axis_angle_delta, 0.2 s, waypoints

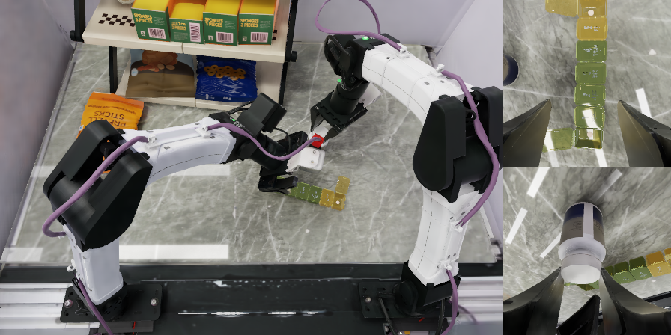R 381 -158 88, 4 2 -100, -78 -63 -5, 38. L 264 -76 81, -15 -75 -65, -96 26 -8, 72. Camera -52 32 755, 45 -2 -89, -1 -100 2

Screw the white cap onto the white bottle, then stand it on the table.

right position: -0.7 -0.5 -0.2; rotation: -0.52 0.84 0.17 3.0; gripper: 0.0
left position: -0.7 0.0 -0.3; rotation: 0.29 0.04 -0.95 1.6; gripper: 7.2
